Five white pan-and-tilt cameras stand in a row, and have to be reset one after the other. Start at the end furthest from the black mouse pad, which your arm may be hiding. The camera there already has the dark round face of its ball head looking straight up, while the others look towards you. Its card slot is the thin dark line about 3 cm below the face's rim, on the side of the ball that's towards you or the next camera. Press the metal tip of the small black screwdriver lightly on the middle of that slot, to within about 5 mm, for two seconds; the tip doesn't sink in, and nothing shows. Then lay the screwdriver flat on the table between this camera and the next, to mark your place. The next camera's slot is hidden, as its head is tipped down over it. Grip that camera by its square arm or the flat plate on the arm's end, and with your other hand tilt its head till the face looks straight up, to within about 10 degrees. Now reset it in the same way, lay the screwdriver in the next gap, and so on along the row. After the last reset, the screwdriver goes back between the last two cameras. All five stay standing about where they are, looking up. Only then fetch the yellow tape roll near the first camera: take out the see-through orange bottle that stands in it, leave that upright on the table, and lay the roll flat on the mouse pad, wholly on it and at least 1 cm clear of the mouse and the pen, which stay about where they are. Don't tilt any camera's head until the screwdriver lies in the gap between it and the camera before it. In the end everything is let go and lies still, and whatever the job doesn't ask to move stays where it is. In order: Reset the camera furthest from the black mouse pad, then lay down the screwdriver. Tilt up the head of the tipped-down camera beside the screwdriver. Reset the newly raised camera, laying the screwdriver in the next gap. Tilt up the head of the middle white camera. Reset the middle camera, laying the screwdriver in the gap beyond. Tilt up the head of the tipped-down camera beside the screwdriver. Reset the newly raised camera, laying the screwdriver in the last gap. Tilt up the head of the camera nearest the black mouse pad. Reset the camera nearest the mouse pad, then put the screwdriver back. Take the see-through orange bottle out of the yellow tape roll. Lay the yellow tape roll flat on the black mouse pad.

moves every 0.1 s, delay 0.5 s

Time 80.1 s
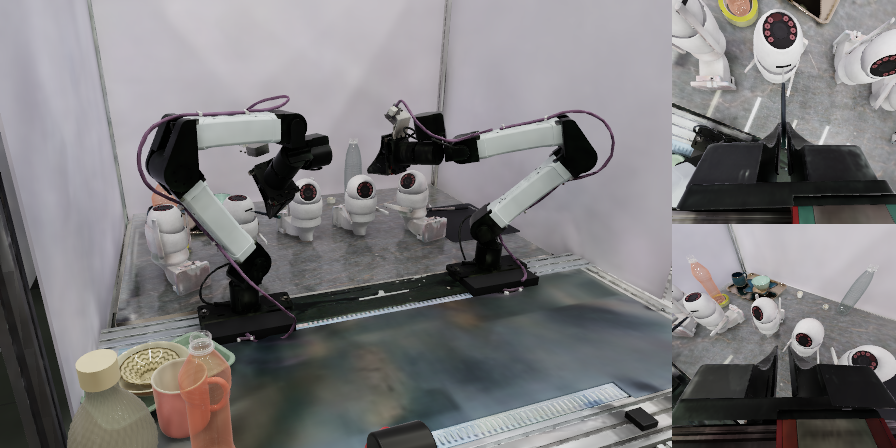C522 R522587570426516565566499575016 L459602527456567560572487568007

L500506501
L500506500
L500505500
L500504500
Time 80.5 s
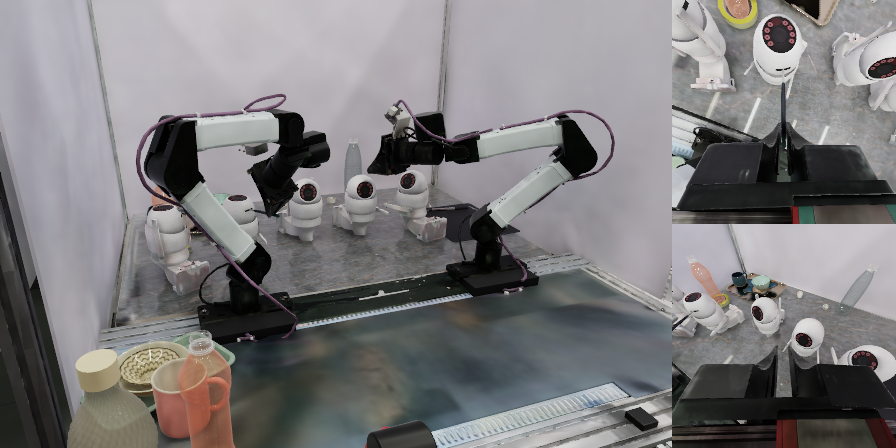C522 R522587570426516565566499575016 L459601527456567560573487567007

L499502500
hold
hold
hold
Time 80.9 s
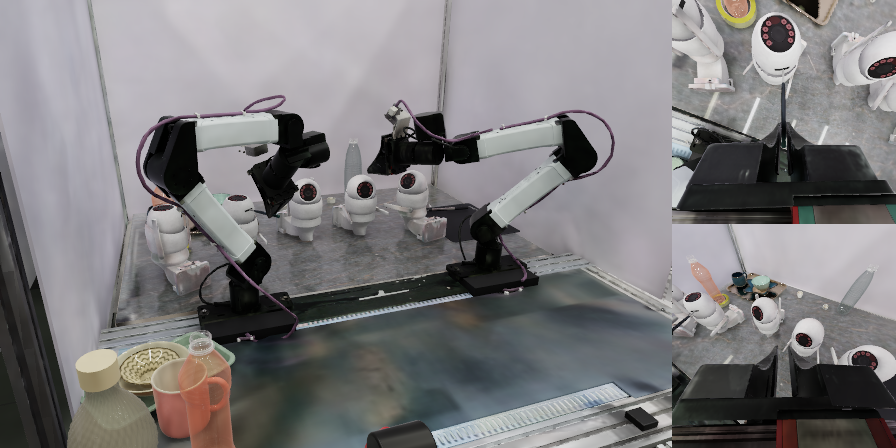C522 R522587570426516565566499575016 L459602527457567560573486567007

hold
hold
L497500499
L495499499
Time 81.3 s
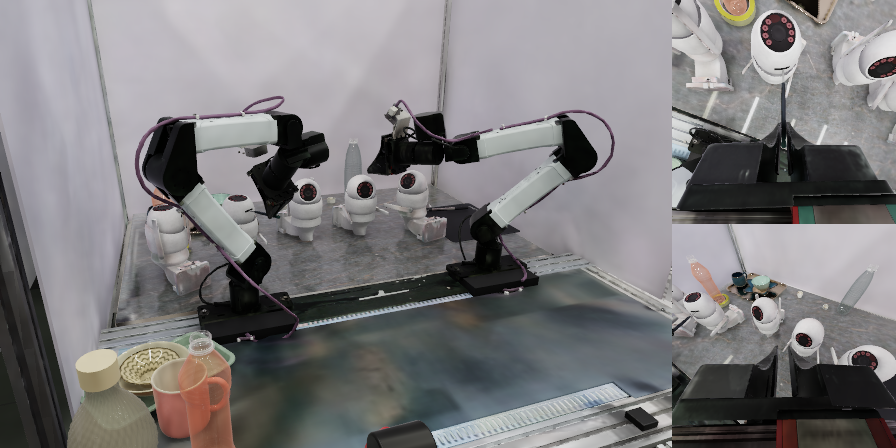C522 R522587570426516565566499575016 L459602527458568560573485567007

L495499499
L496500499
L498500500
hold
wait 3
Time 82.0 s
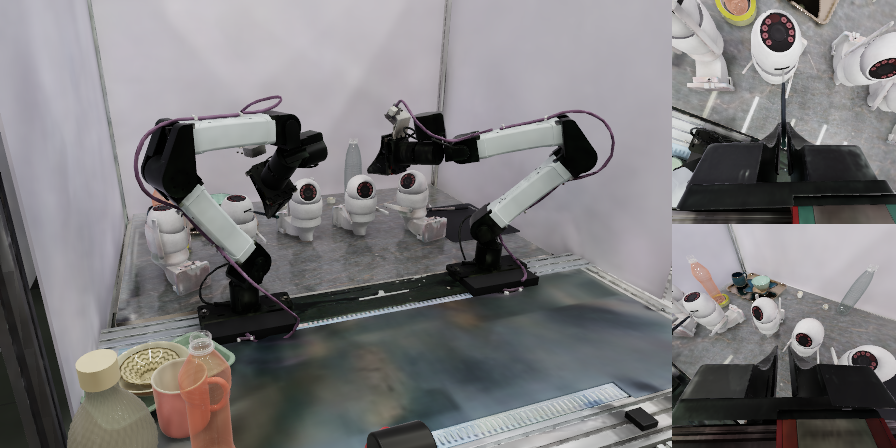C522 R522587570426516565566499575016 L458602527458568560572485567007

hold
hold
hold
hold
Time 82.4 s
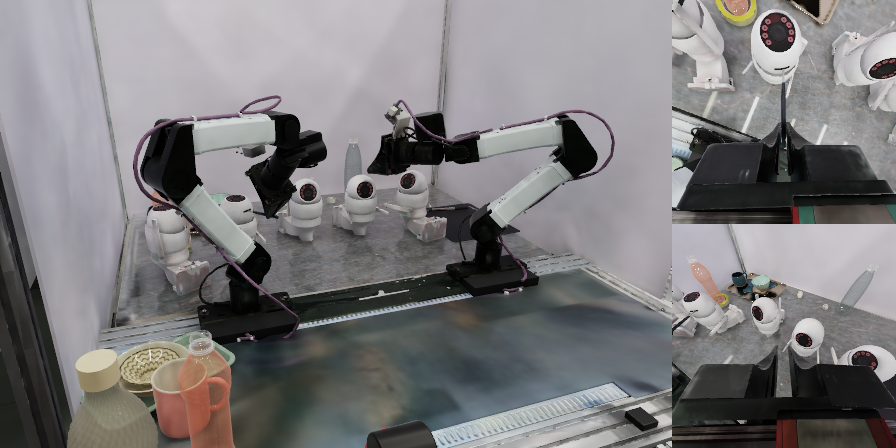C522 R522587570426516565566499575016 L458602527458568560573486567007

hold
hold
hold
hold
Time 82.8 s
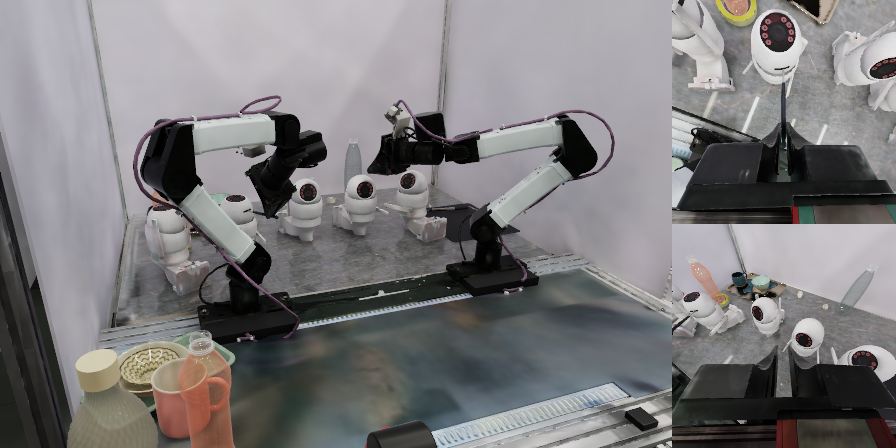C522 R522587570426516565566499575016 L458602527458568560573486567007

hold
hold
hold
hold
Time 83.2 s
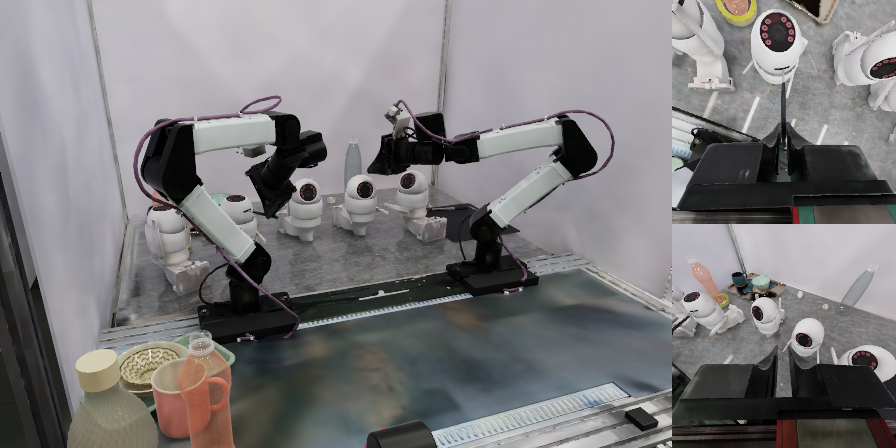C522 R522587570426516565566499575016 L458602527458568560573486567007

hold
hold
hold
hold
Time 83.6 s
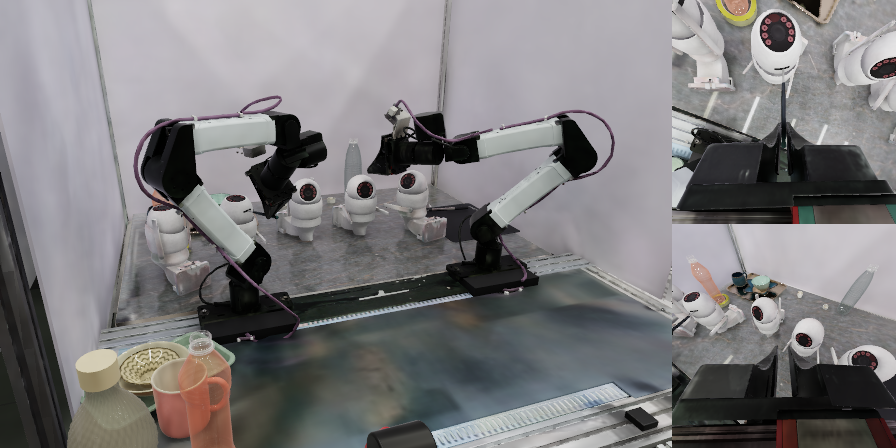C522 R522587570426516565566499575016 L458602527458568560573486567007

hold
hold
L502499497501498500494
L504498493501495499494
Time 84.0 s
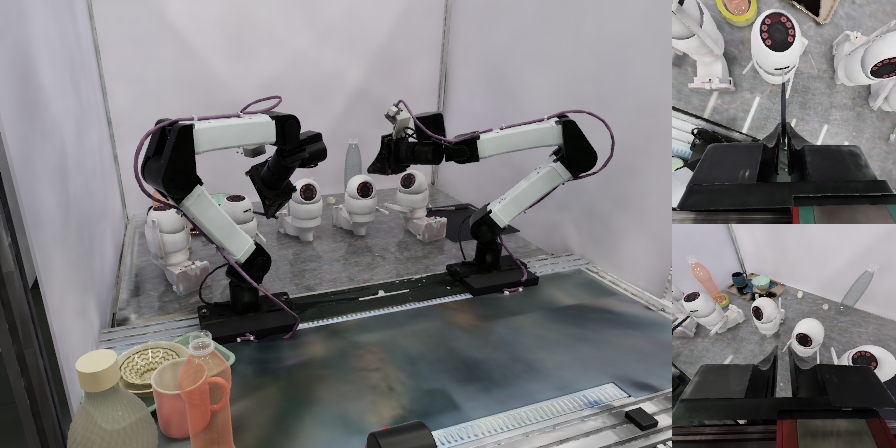C522 R522587570426516565566499575016 L458602527458568560573486567007

L521500499502499499494
L538500506502503498494
L542507520503505499494
L539513531503505499494
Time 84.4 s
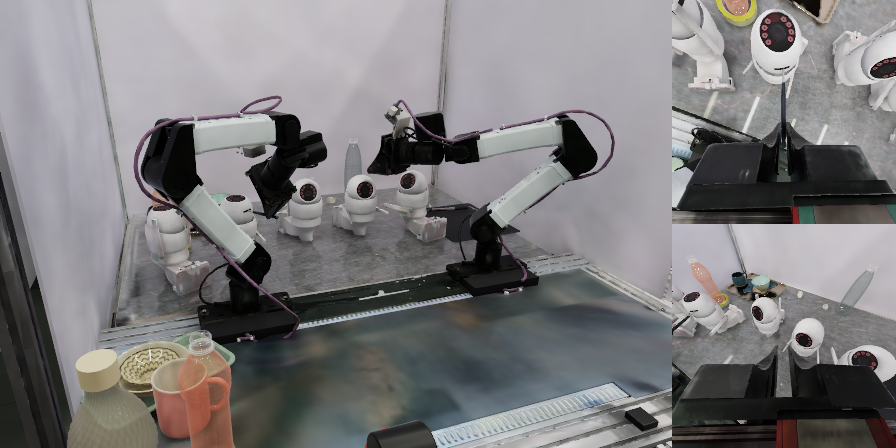C522 R522587570426516565566499575016 L458602527457568560572486568007

L530520541505504498494
L523524547505504498494
L516529551505505501494
L515532554505507502494
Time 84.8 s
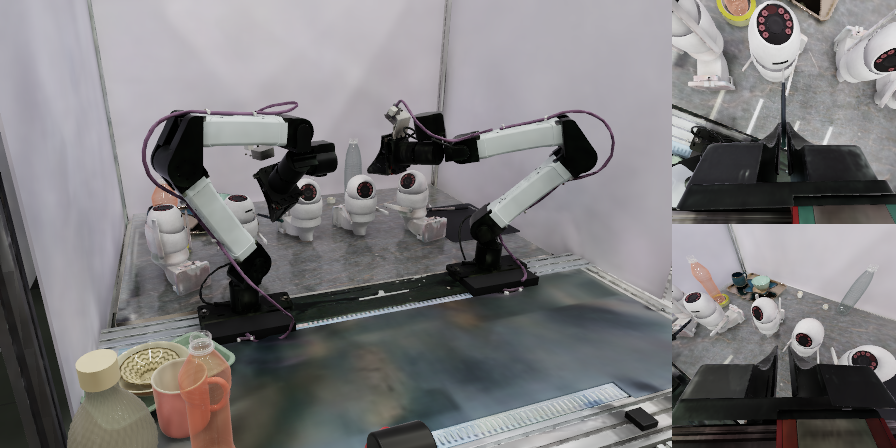C522 R522587570426516565566499575016 L465606529453565560575494566007

L515531555505509502494
L515528556506510501494
L512524556507510499494
L508523555508510498494
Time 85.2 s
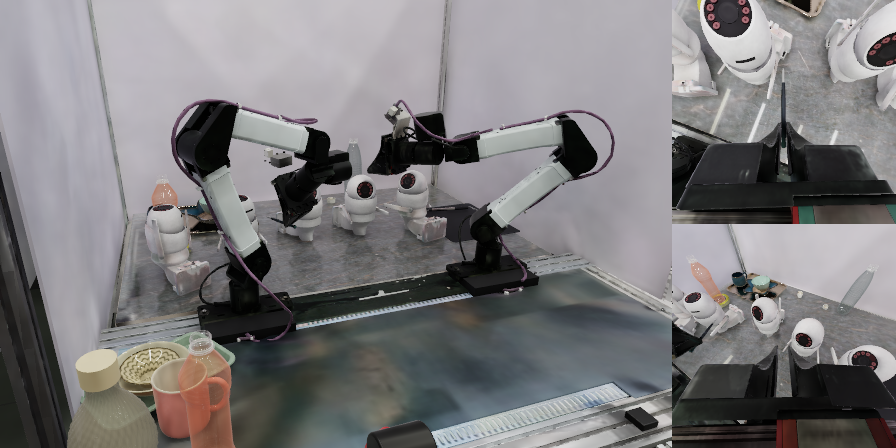C522 R522587570426516565566499575016 L468616541450562560576498565007

L499522548508507497494
L495521543507505496494
L499520535506505495494
L505520529505505493494
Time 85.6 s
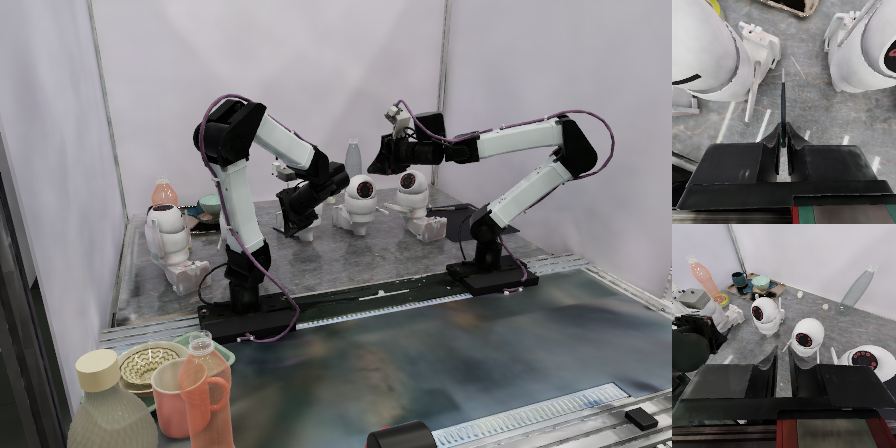C522 R522587570426516565566499575016 L466628554448558562578504562007

L511517524504506492494
L514514521504506492494
L514510518504505492494
L513509515503505492494
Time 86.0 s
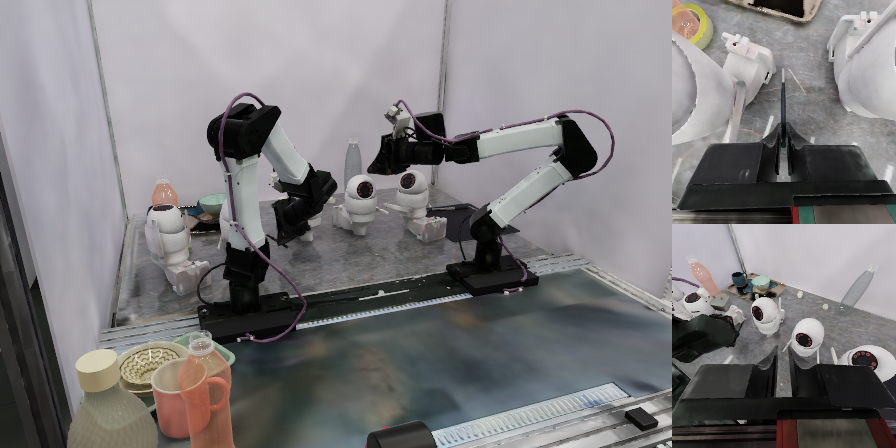C522 R522587570426516565566499575016 L458637562444555562577508563007

L514505513503505492518
L515502512503505491518
L516502509502505492516
L516502508501505492500
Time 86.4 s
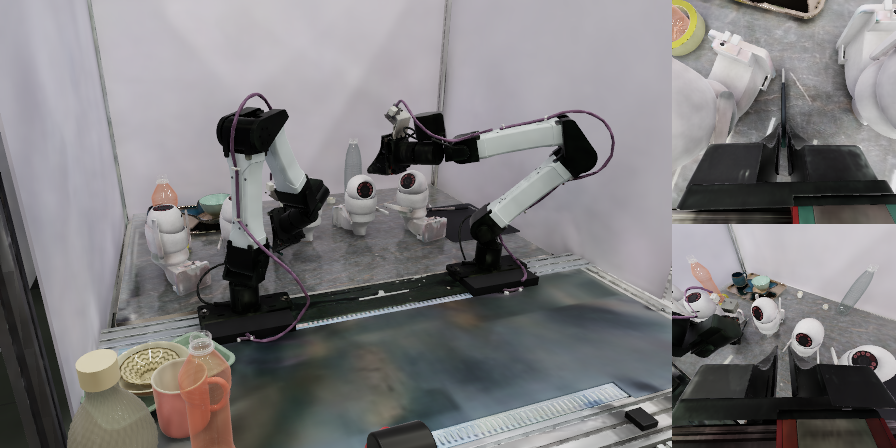C522 R522587570426516565566499575016 L456642564444555562578509562007

L516502508501505492500
L516502507501505492500
L515502507501504492500
L514489501498504495500
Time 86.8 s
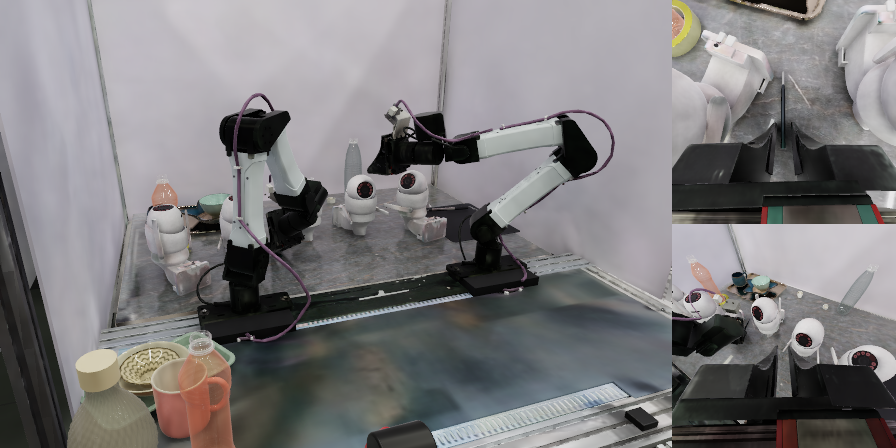C522 R522587570426516565566499575016 L456643566444554563578508562023

L512475494495504497500
L515456490493508498500
L516440489494510498500
L522431489496518496500
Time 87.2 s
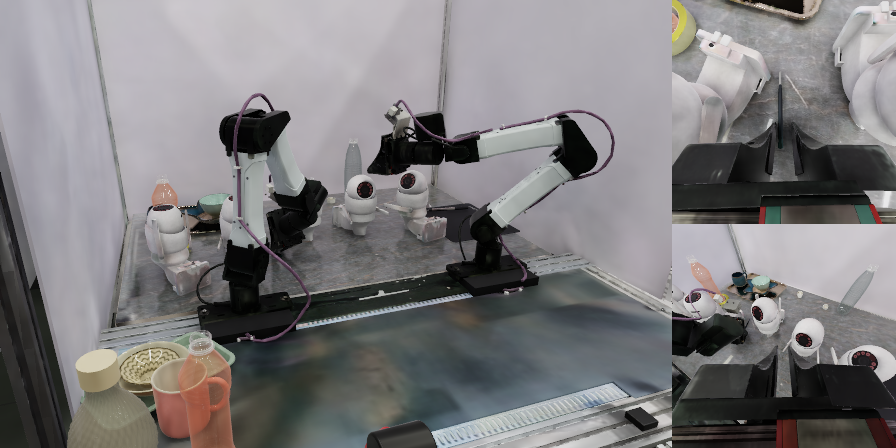C522 R522587570426516565566499575016 L457643567446555564579505561023

L525431487495525496500
L522447486491530497500
L520460489488533499500
L514475494484534500500
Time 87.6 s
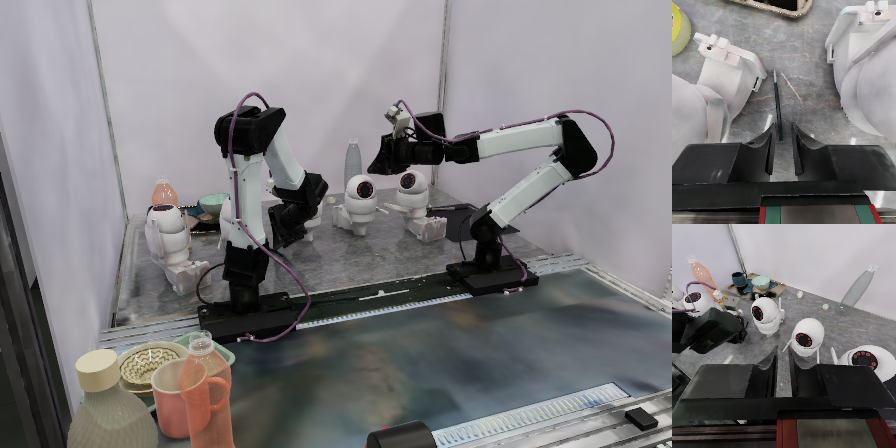C522 R522587570426516565566499575016 L461635566452559565582504557023

L508483498482534501500
L501485504482534500500
L500485507483534499500
L497489510484535498506
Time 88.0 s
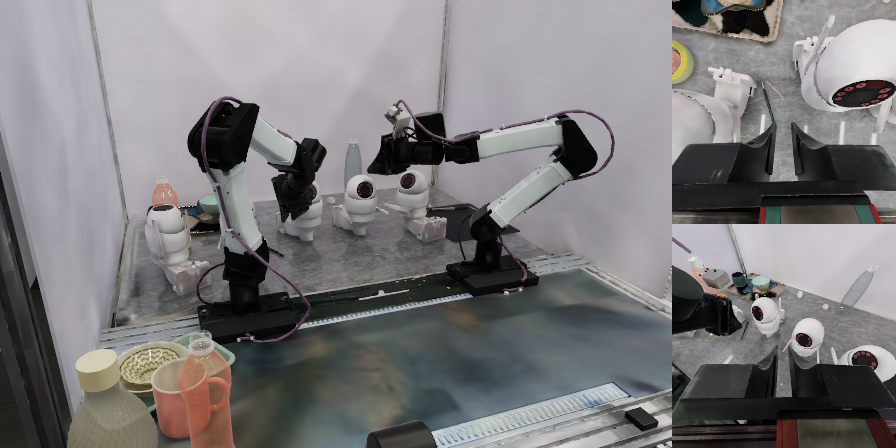C522 R522587570426516565566499575016 L468616564473563573593499536023

L495491510485536496506
L491491512489537494507
L489490513493538493500
L489490515499538491505
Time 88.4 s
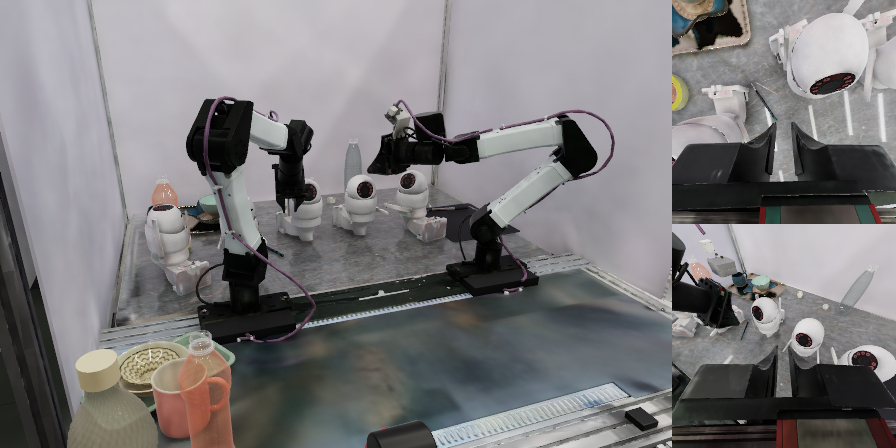C522 R522587570426516565566499575016 L467612567493575566600502509023

L490490517504538490500
L493490521509537489500
L495490525513536488500
R485496505502509502500 L500489531518534487500
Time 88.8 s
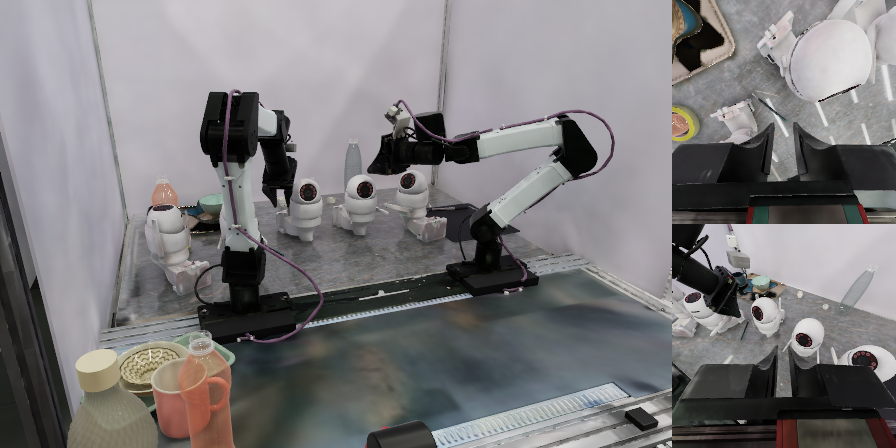C522 R522587570426516565566499575016 L460612573513583554598497481031

R470493509503519504500 L503488535521533486500
R456492509504526505500 L506489539523530486500
R451493508505529506500 L507488545526528486500
R456489508507532510500 L507492548528525487500
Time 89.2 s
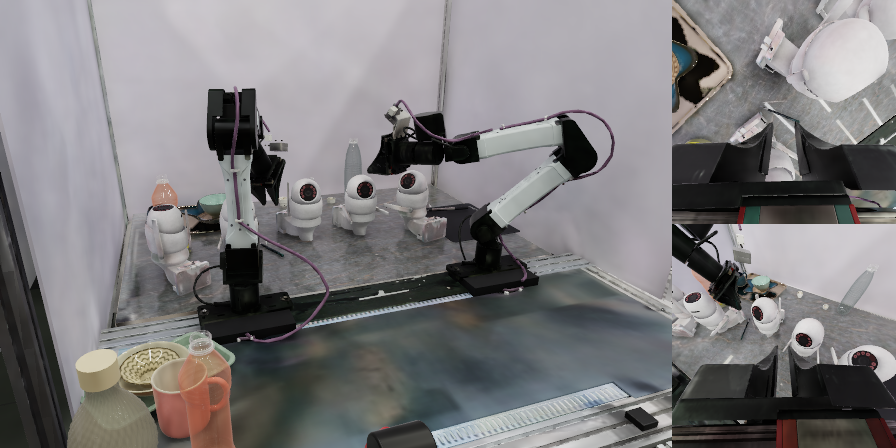C522 R522587570426516565566499575016 L453613579535580549588490454034

R460482507508533514500 L507495549529523487500
R459484503508533515500 L507504541525518489500
R460492499507532512500 L508509534521514490500
R464498497505527510500 L509509522515510493500
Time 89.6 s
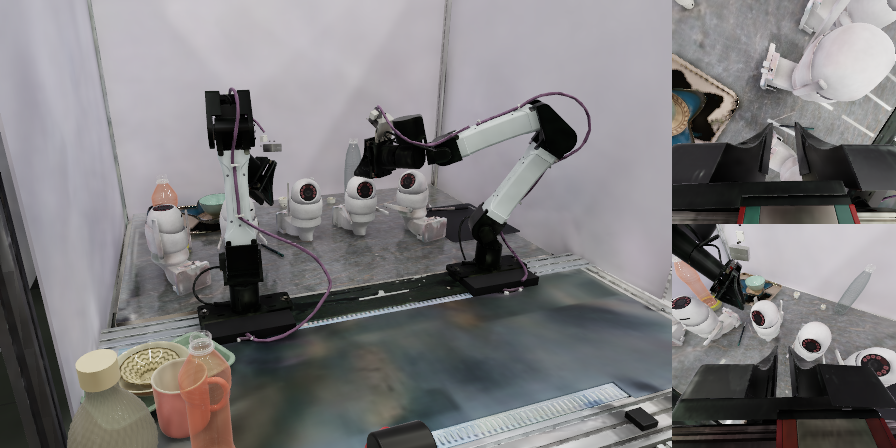C522 R508591570437518575575492565016 L451616589556568547572488432034

R467501496504522507500 L511508513510508494500
R484498498502516505500 L509501506507505495500
R496496499501510503500 L509497502504504495500
R506495499500506501500 L508495499503504495500
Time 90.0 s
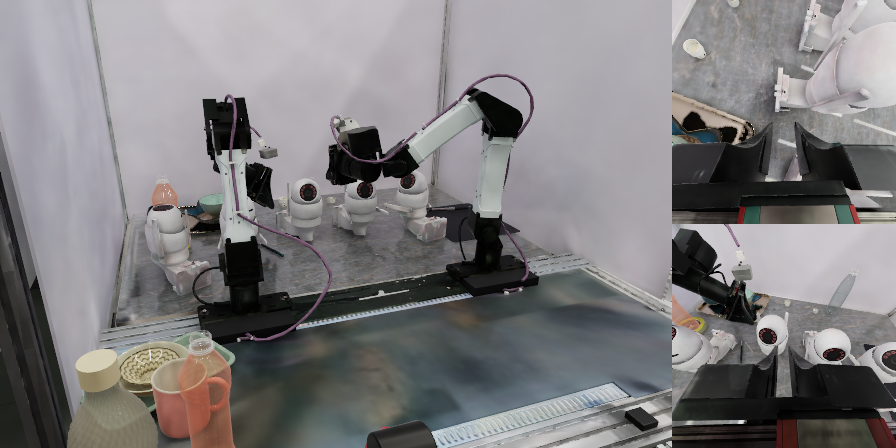C522 R491591570458506590590494543016 L451624600569554547560494420034

R505495499500504500500 L508494499502503495500
R504495499 L508494499502503496500
R502496498 L508495498501503496500
R502497498 L507496498501503496500
